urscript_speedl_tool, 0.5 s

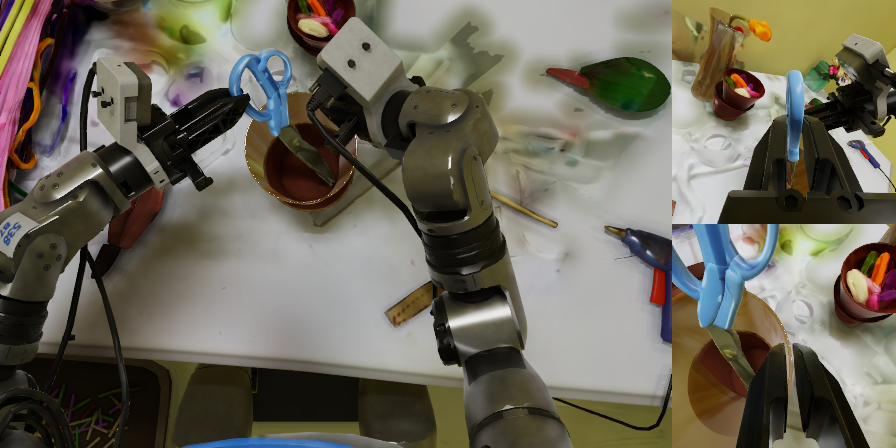R 27 587 200, -59 73 36, 61 10 79, 6. L -61 536 186, 79 13 60, 56 -56 -61, 10. Camera 704, 6 99 13, 100 -6 0

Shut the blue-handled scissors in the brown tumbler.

speedl(in_tool([0.000, 0.000, 0.000, 0.00, 0.00, 0.00]), a=5) # right
rq_move(255) # right
speedl(in_tool([0.004, -0.014, 0.035, -0.42, -0.34, 0.07]), a=5) # left
rq_move(255) # left
